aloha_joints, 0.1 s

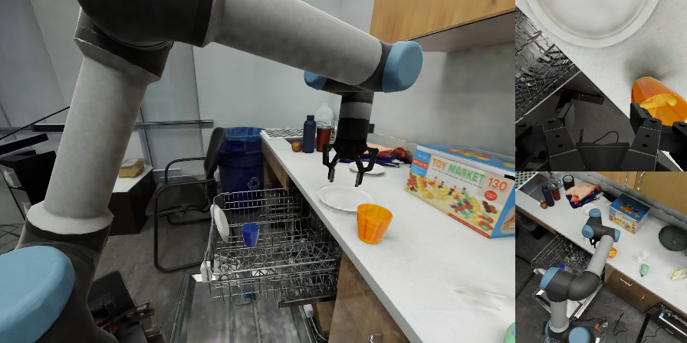R joints -199 -64 75 -90 -100 -32, 620 -117 1008, -24 -9 -97, 24 -97 3, 56. Camera 93 -335 1234, 64 68 -36, 73 -69 -1
[-3.474, -1.109, 1.311, -1.573, -1.742, -0.558, 0.66]

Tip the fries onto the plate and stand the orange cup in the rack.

[-3.437, -1.050, 1.263, -1.534, -1.968, -0.878, 0.91]
